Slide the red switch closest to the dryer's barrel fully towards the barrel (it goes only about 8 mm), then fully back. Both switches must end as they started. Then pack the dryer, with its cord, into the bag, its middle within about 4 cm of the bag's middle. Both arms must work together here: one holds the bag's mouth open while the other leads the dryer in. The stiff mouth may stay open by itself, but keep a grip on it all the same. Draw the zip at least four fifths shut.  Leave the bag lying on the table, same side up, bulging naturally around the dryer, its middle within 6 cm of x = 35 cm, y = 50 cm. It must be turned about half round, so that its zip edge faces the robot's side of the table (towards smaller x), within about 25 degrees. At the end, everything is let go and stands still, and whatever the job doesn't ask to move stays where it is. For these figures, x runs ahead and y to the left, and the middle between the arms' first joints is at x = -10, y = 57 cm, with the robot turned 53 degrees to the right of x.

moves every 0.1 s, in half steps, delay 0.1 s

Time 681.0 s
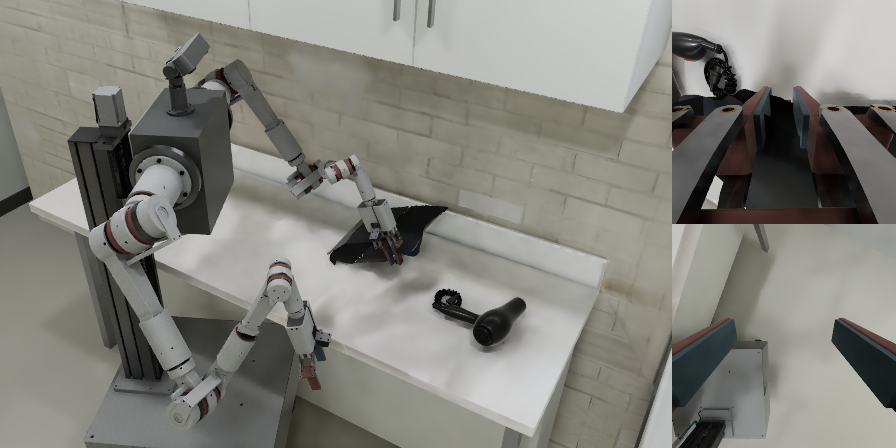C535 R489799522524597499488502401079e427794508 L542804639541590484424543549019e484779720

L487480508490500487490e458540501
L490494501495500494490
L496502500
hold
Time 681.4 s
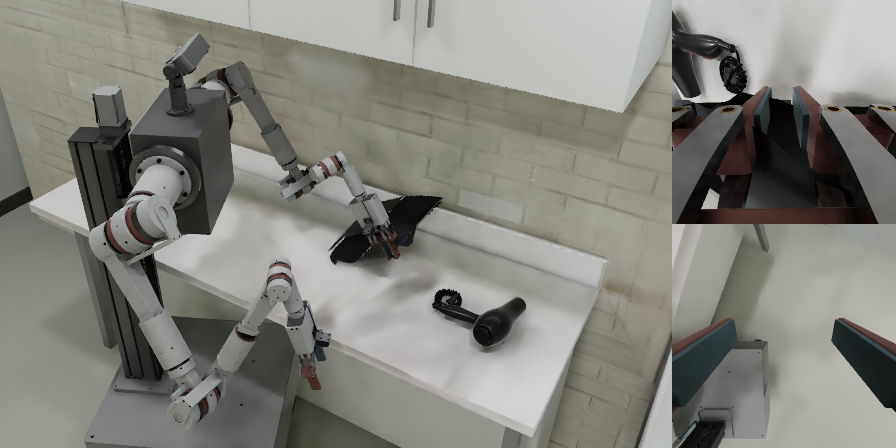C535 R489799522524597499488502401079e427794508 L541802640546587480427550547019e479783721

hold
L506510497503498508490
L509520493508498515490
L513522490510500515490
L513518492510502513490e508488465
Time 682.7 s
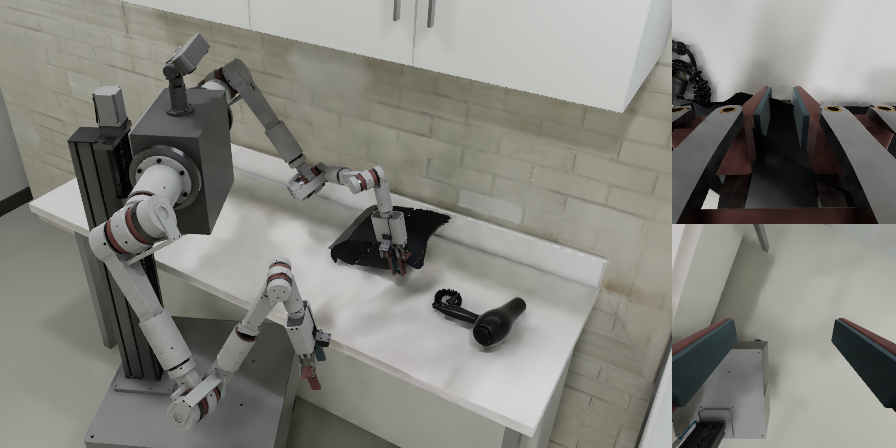C535 R489799522524597499488502401079e427794508 L545815636519598496416519552019e488773707

L506512497505500509490
L504510498505500507490
L502506500
L502506498502502504490e515484504
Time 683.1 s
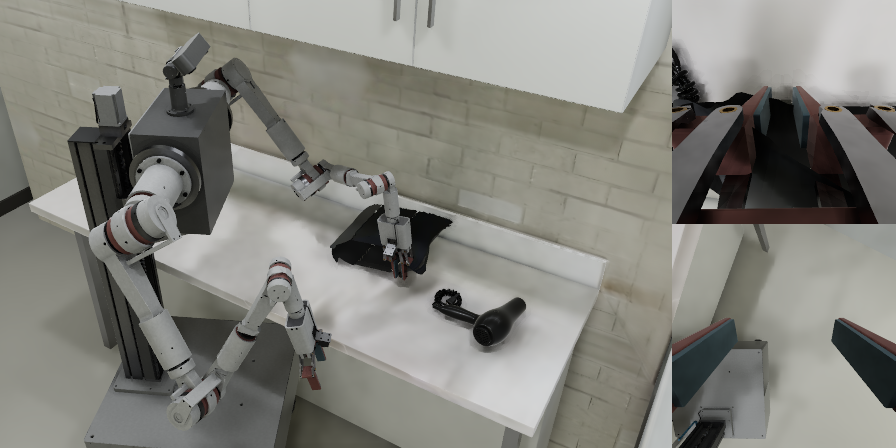C535 R489799522524597499488502401079e427794508 L546817636515599500415513552019e490769705

L502510500503502506490e517480504
L502506498502500504490
L502508500502500504490
L502508500502502504490
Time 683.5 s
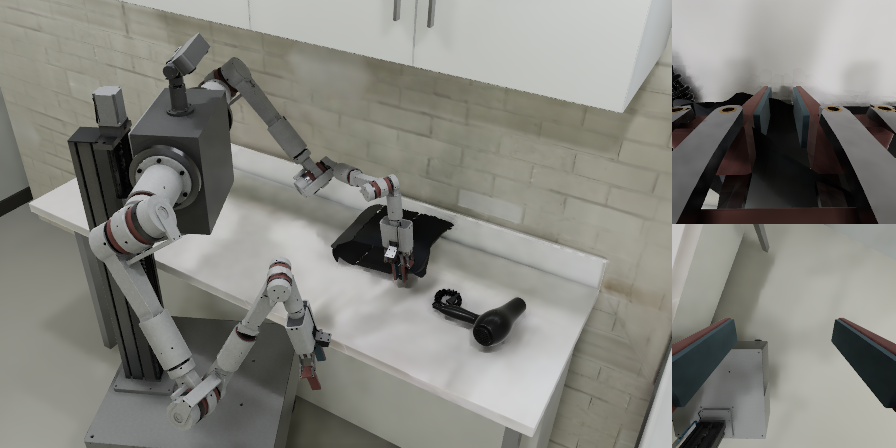C535 R489799522524597499488502401079e427794508 L546819637511599502415508552019e492766704

L502506500502500504490
L500506498e512484499
L500506500502500504490e512484503
L502502500
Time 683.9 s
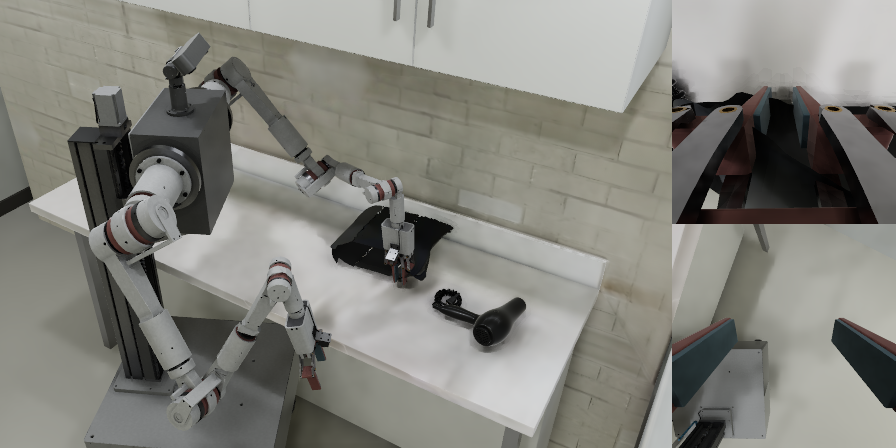C535 R489799522524597499488502401079e427794508 L546821636508600503415505553019e493765703

L502502500502502502490
L502504500
L502504500502500502490
L500504500
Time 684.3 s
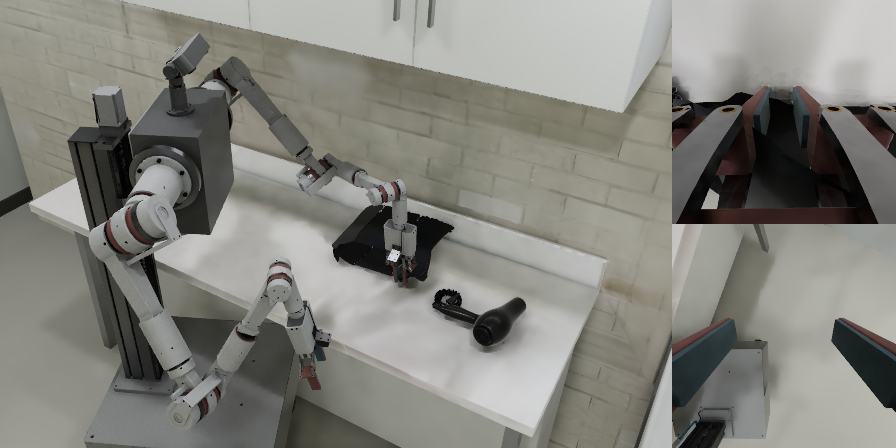C535 R489799522524597499488502401079e427794508 L547822636507600505415503552019e494763703

L500504498500502504490
L500506500
L502504500502500502490
L500504500e508486497
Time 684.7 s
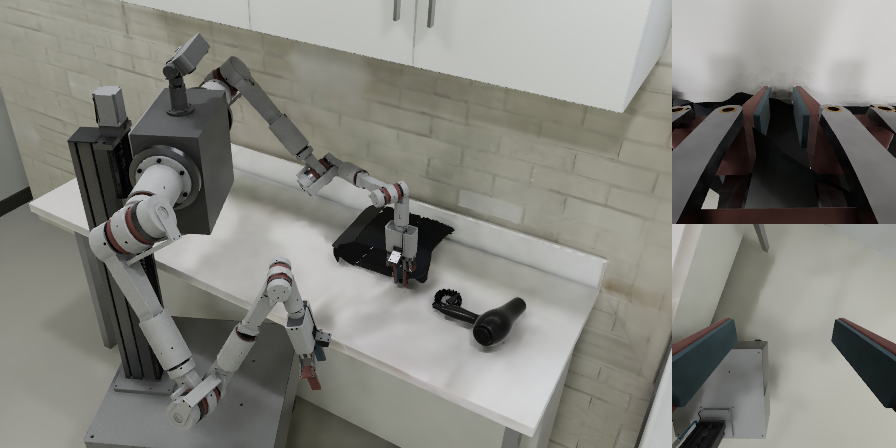C535 R489799522524597499488502401079e427794508 L547823636505600506415501552019e495762702

L500504500502500502490e508488501
hold
L502500500500502502516
L502500500500502502516
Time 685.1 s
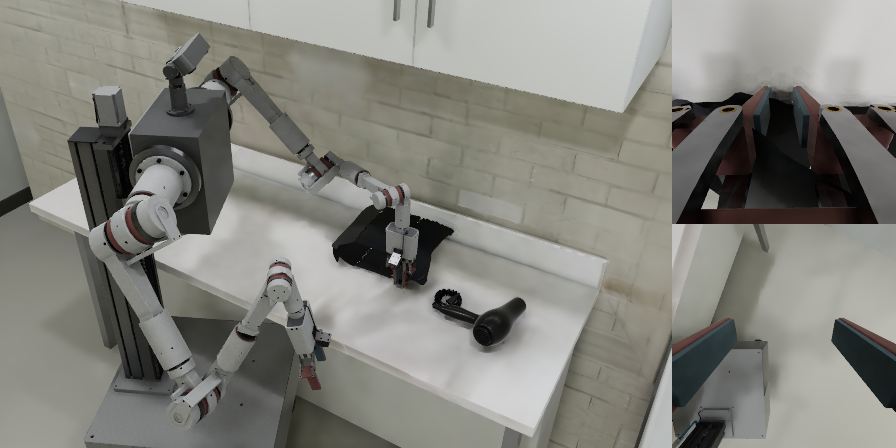C535 R489799522524597499488502401079e427794508 L546823636503600506415499553020e496760701

L500500500500500500513
hold
hold
hold
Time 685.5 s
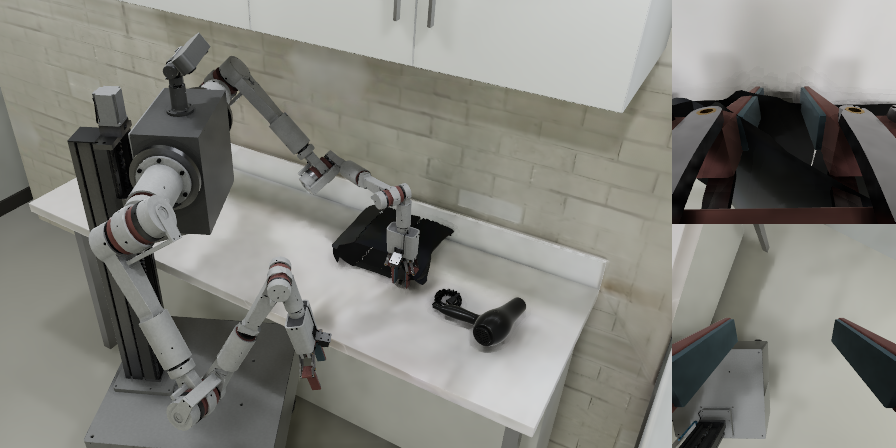C535 R489799522524597499488502401079e427794508 L547823636503600507415499553033e496760701

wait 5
L497490494
L495478491
L495474489
L495476489
L495476491
L495474493
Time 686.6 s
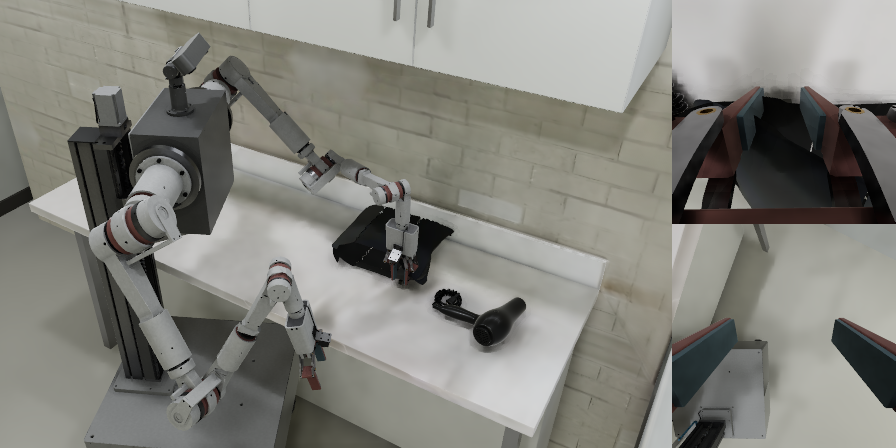C535 R489799522524597499488502401079e427794508 L545818634503600507415499553033e496758699

L497474492
L497474492
L497476492
L497476492e510482501
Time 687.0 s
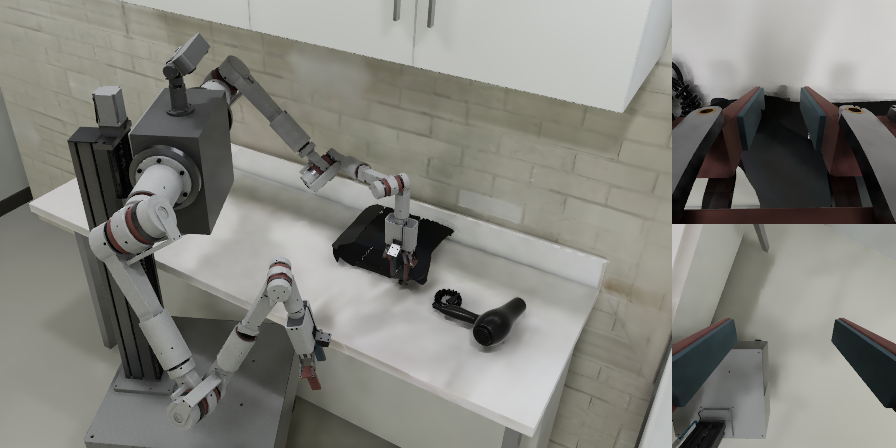C535 R489799522524597499488502401079e427794508 L545812632503600507415499553033e497755698

L495474493e512480501
L497472494
L497472492
L497476492
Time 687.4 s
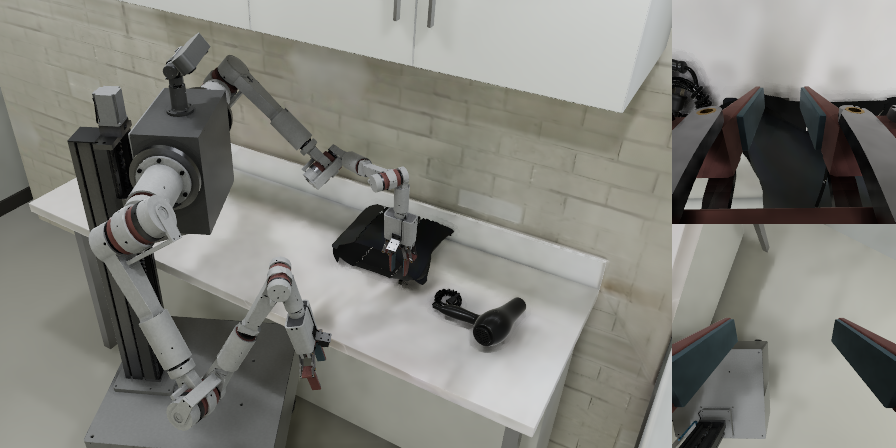C535 R489799522524597499488502401079e427794508 L544806631503600507415499553033e499752697

L498488496
hold
hold
hold
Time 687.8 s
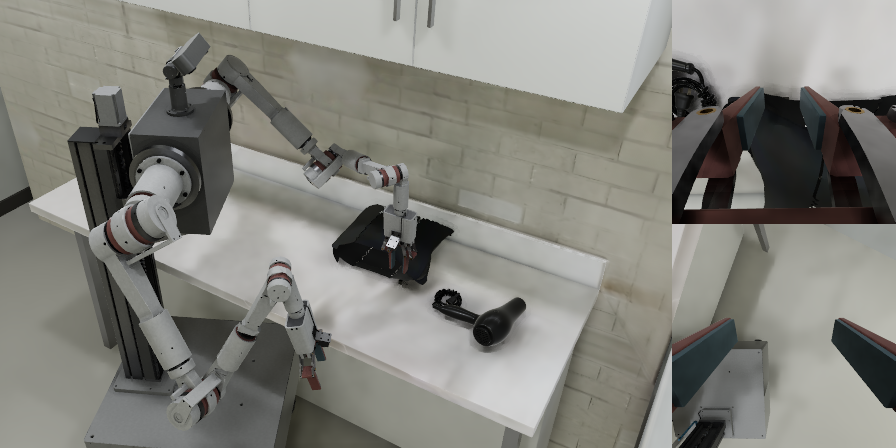C535 R489799522524597499488502401079e427794508 L543805630503600507415499553033e499752697

L494494501498502502500e498506502
L479478506494504505500e491520505
L462460520487504510500e481538510
L454448539483504514500e474552515
L453444562481502512500e468558516
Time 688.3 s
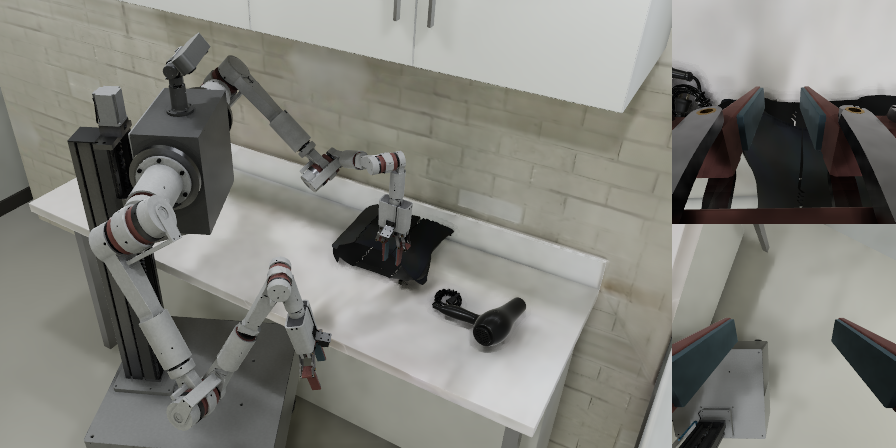C535 R489799522524597499488502401079e427794508 L536796635496600499417497556033e495759698

L455448582479500510500e462562516
L457462596481498510500e459560515
L459472597485494508500e461552512
L467484580489492505500e469538512
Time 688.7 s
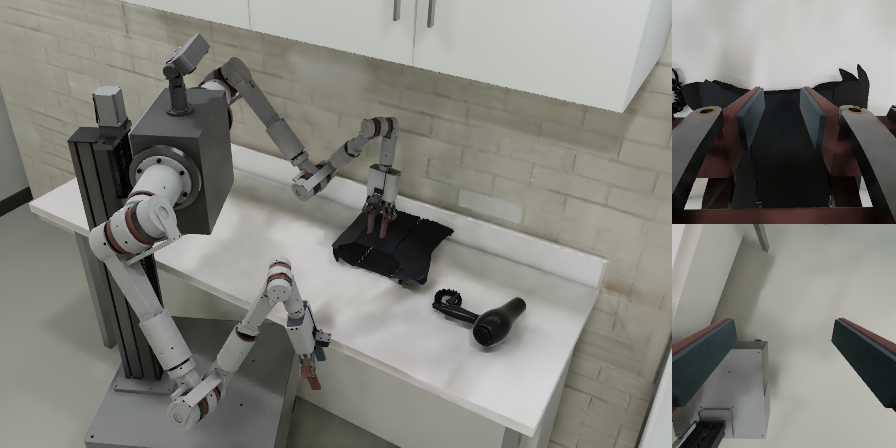C535 R489799522524597499488502401079e427794508 L526786654489598486417499555033e488769701

L480494551492494503500e481524506
L494500519e492510503
hold
hold
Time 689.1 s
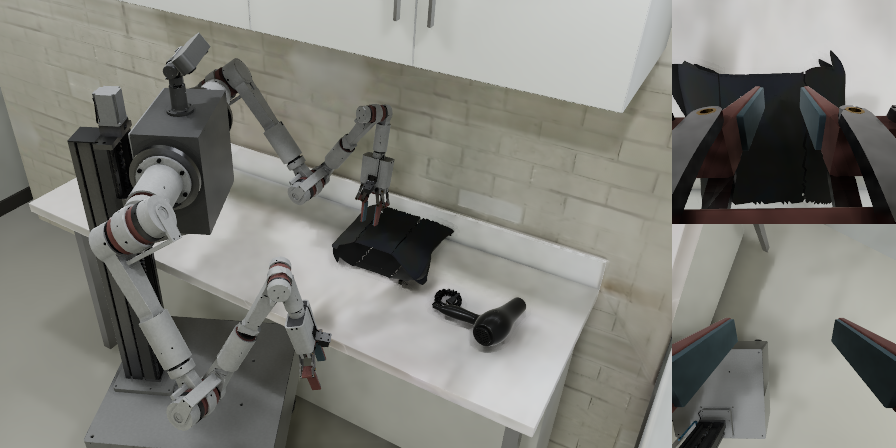C535 R489799522524597499488502401079e427794508 L524786661489598482415500553033e485774702

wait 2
R508502503e504500504
R530504513504506500500e514500513
R555510526508514499500e525498523
R579516539510518497500e536498536
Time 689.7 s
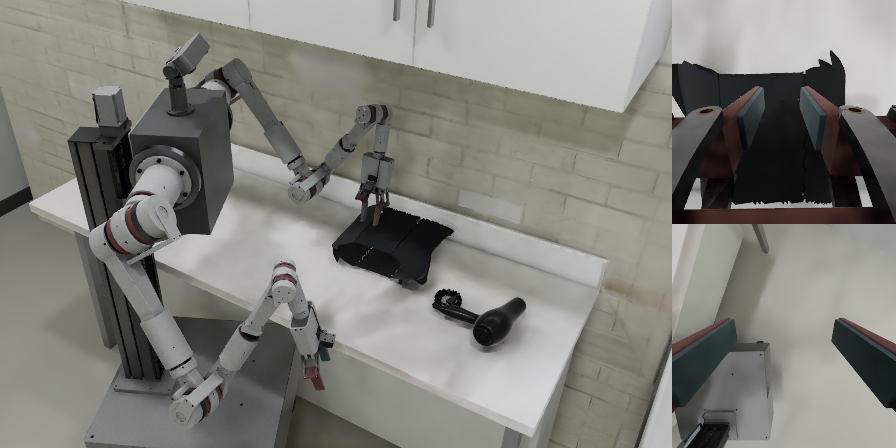C535 R495801524524597500482504402079e430794511 L524786661489598482415500553033e485774702

R600520551512520497500e546496547
R616524565512522499500e557490556
R630528578510526499500e566484565
R633530590508526497500e566478571
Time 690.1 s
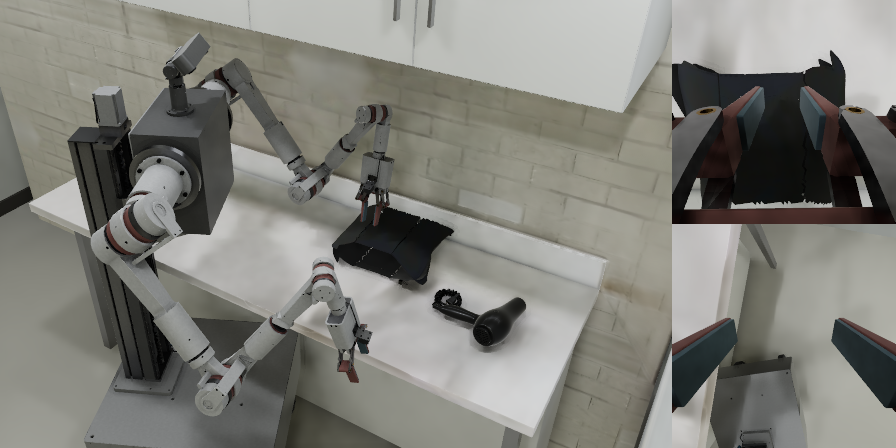C535 R520806537527596503464513408079e441791522 L524786661488598482415500553033e485774702

R636532599504526496500e567472575
R635532603497524494500e567466579
R627526606493522491500e564460581
R621522609491520489500e562454584
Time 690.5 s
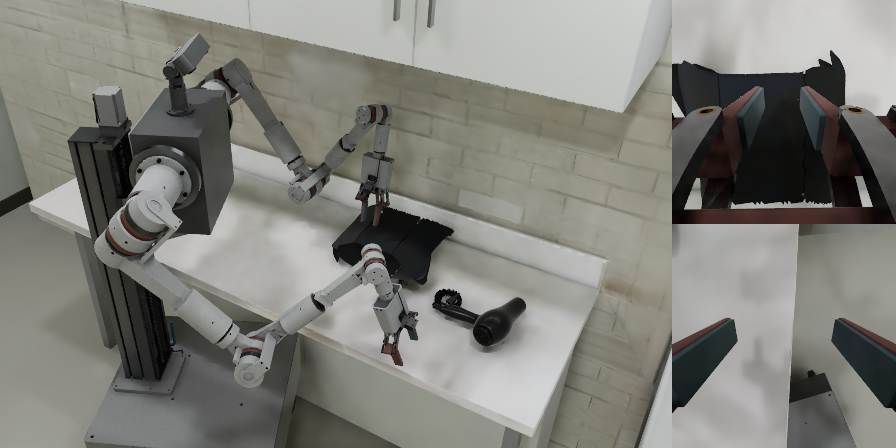C535 R550813558532595496446514417079e455785538 L524786661488598482415500553033e485774702

R611516604486516485500e555450580
R600508601484514482500e547450579
R591498590484510480500e541448574
R580492580484508480500e534450569
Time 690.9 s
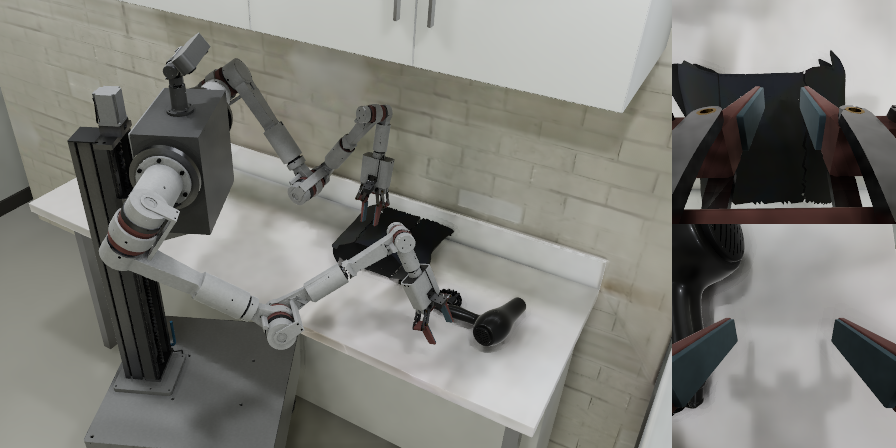C535 R573816578543588481438513423079e465775554 L524786661488598482415500553033e485774702

R566488567486506480500e527454561
R557482558486502480500e520460550
R545482545488500483500e515466543
R532486531493500489500e510476531
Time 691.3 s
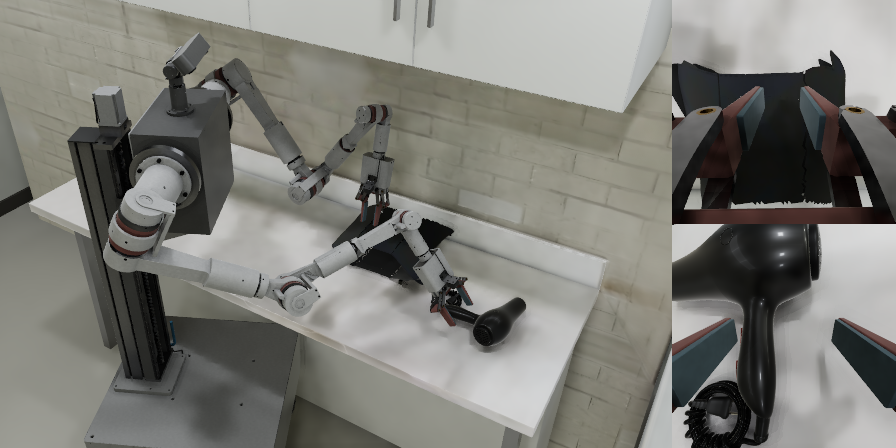C535 R586813590555578470437515423079e470766565 L524786661488598482415500553033e485774702

R516492518495500494500e506484517
R505496507e503494506
hold
hold
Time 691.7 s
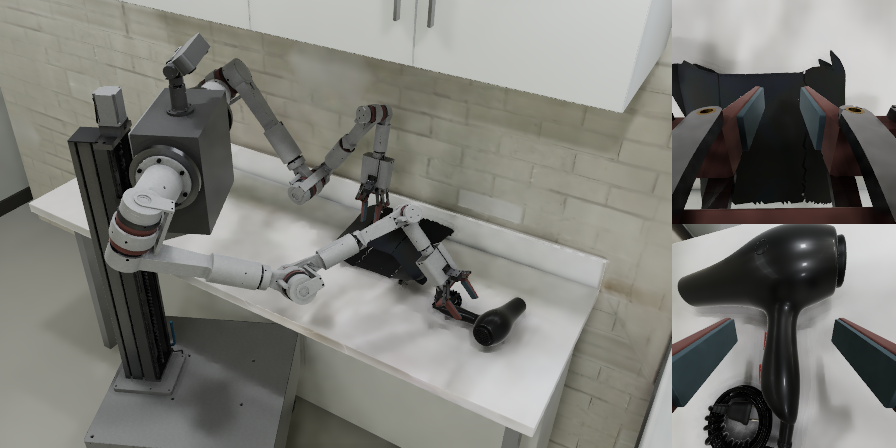C535 R588812592557576469438515423079e472763568 L524786661488598482415500553033e485774702

hold
hold
R506506499500500500479
R510512499500500500479
R510512497500502500485
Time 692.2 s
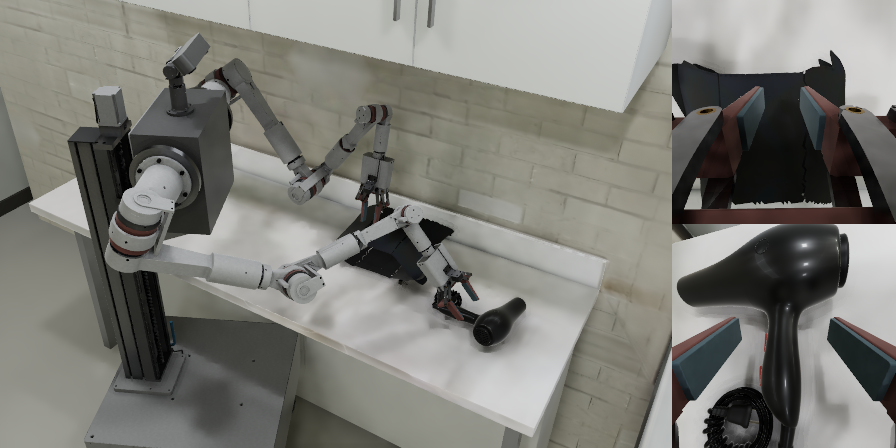C535 R590813592557576468438515423059e472763568 L524786661488598482415500553033e485774702

R508510499
R506506499
R506508499
R506508497
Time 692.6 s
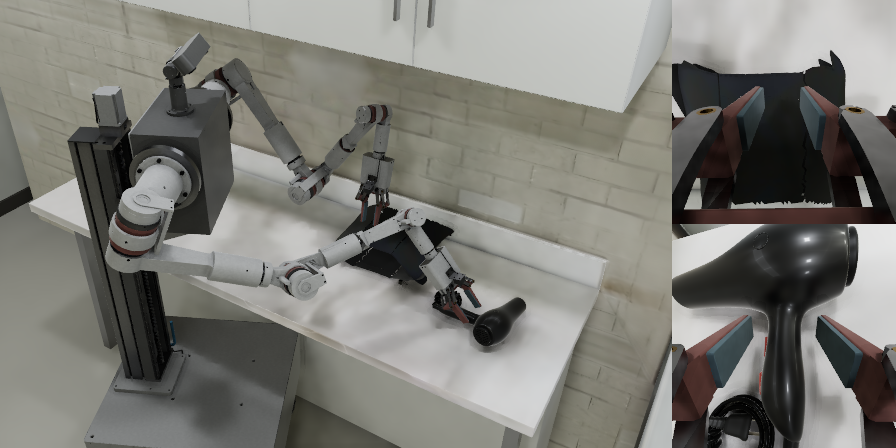C535 R591815592557576468437515424056e473762569 L524786661488598482415500553033e485774702

R504508498
R504508498
R504506498
R504506500
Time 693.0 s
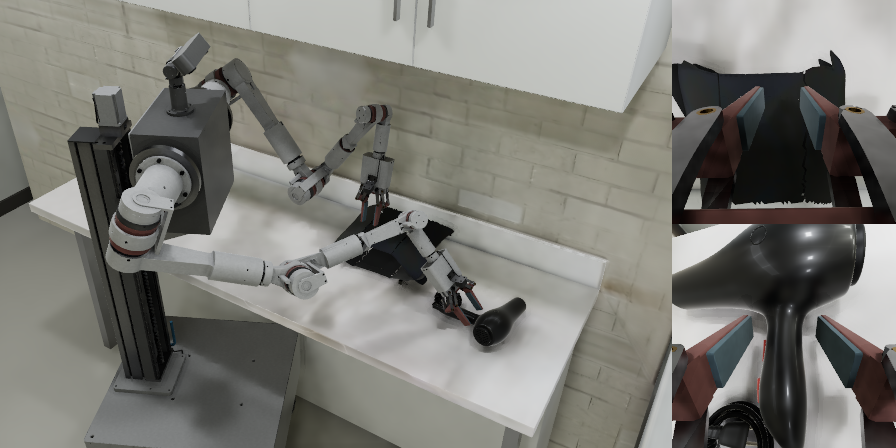C535 R592817591557576468437515424056e473761569 L524786661488598482415500553033e485774702

R502504500
R502504498
R504504498
R502504500
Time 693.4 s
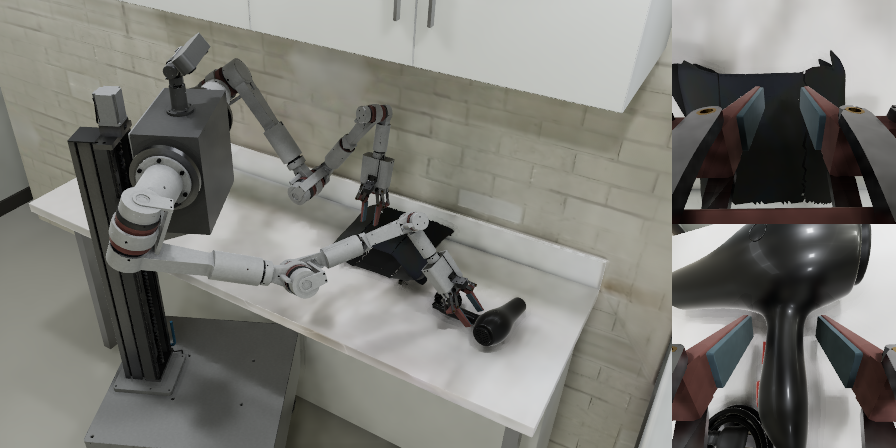C535 R593818591557576468437515424056e473761569 L524786661488598482415500553033e485774702

R502504500
R502504498
R502504498
R502504500
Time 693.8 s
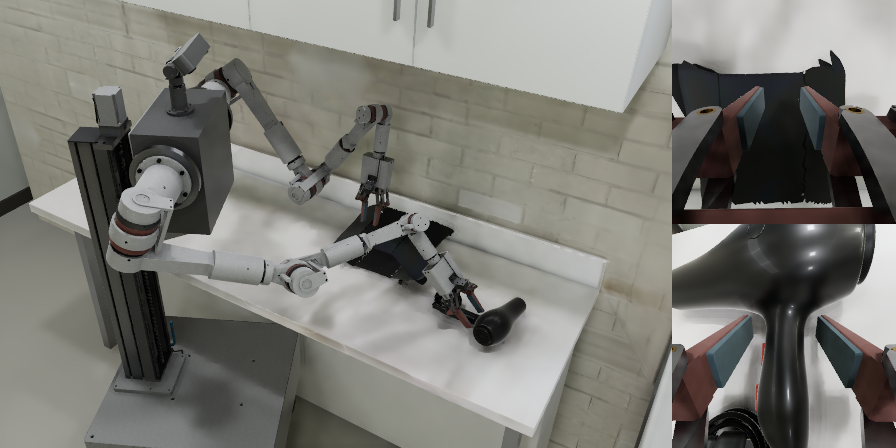C535 R593819591557576468437515424056e473760570 L524786661488598482415500553033e485774702

R502504498
R502504498
R502504500
R502504500
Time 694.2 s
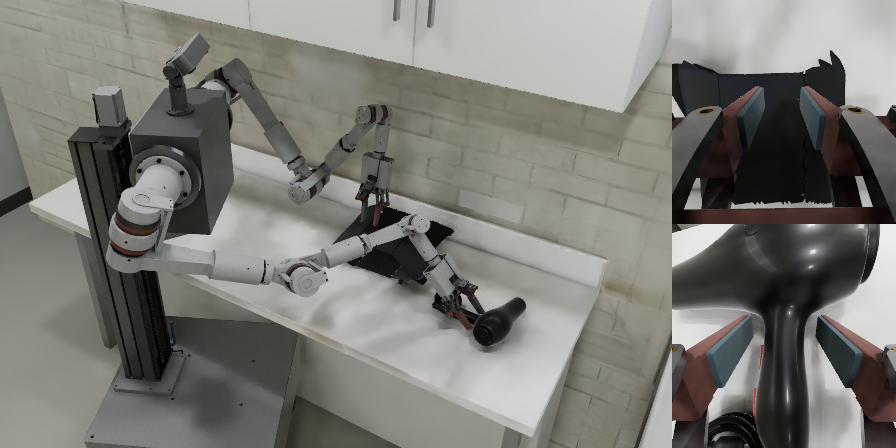C535 R594819590557576468437515424056e473760570 L524786661488598482415500553033e485774702

R502504500
R502502498500500500460
R500500498500500500460
R500500500500500500460
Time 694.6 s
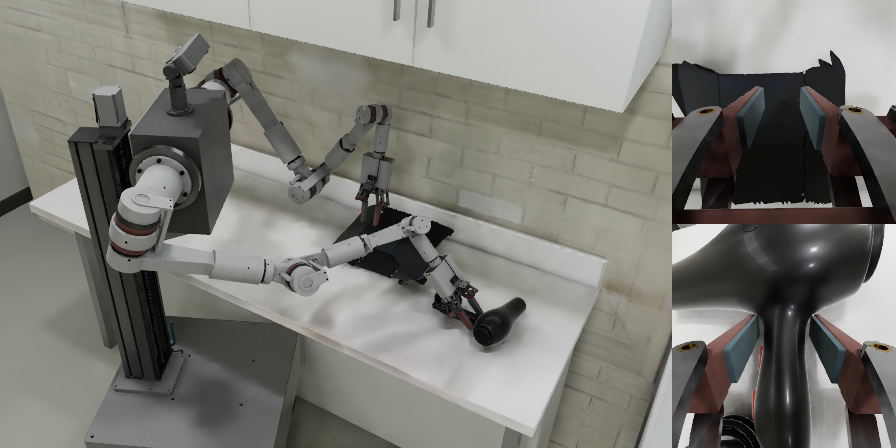C535 R594820590557576468437515424037e473760570 L524786661488598482415500553033e485774702

R500500502500500500464
R500500500500500500464
R500500500500500500464
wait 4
R500488500
R500476498
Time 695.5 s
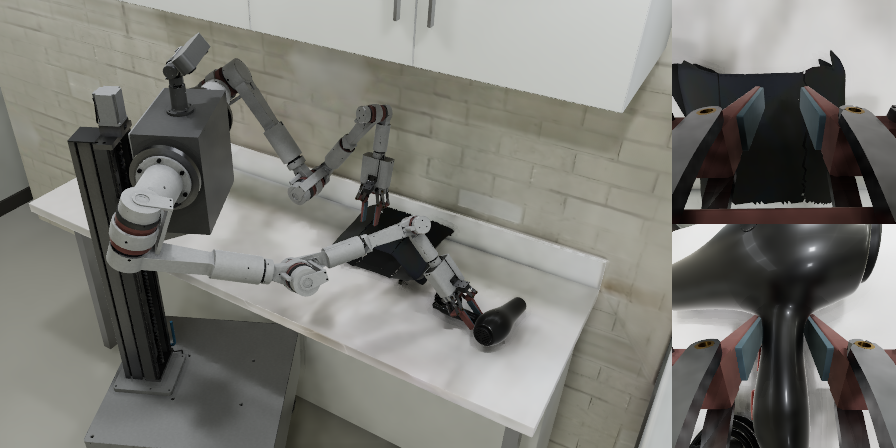C535 R594820590556576468437515424037e474760570 L524786661488598482415500553033e485774702

R502474500
R499476494
R493476489
R492476487
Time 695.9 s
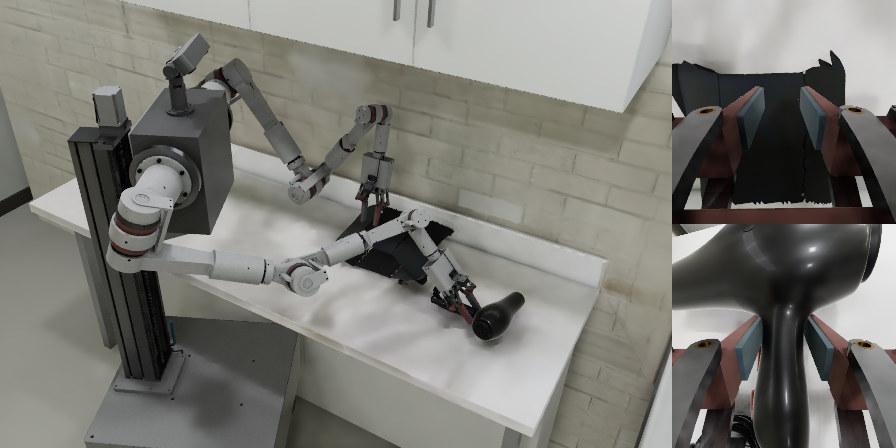C535 R592814591556576468438514423037e473760569 L524786661488598482415500553033e485774702

R497482488
R495484489
R490482485
R492480481
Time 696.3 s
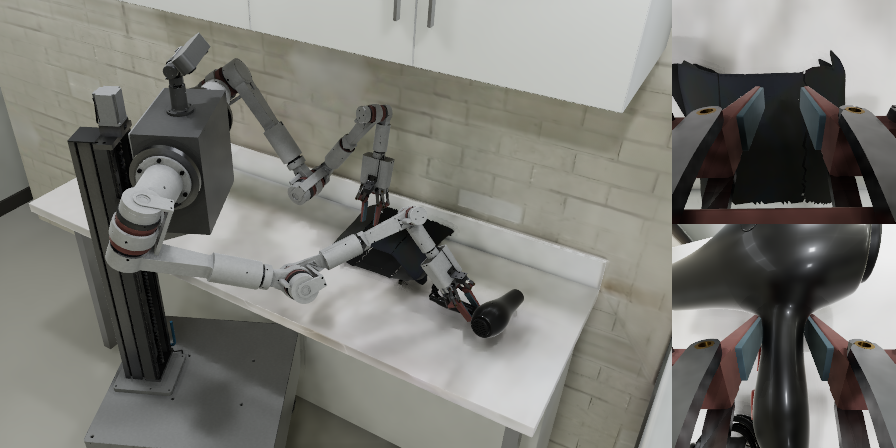C535 R590811588556576468438514423037e473763566 L524786661488598482415500553033e485774702

R492480481
R495488491
R500496498
hold
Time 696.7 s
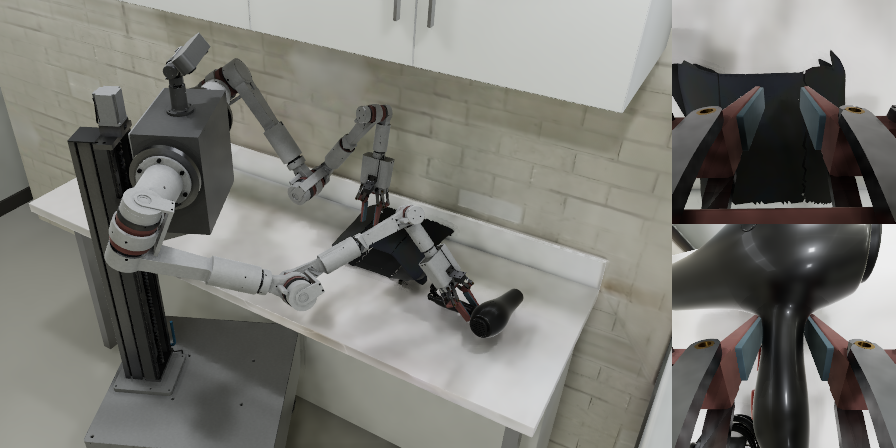C535 R589808586556576468438514423037e472765563 L524786661488598482415500553033e485774702

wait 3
R496498500e498504498
R486498504500500498490e493512495
R475496509500498496490e487522489
R461496512e480532486
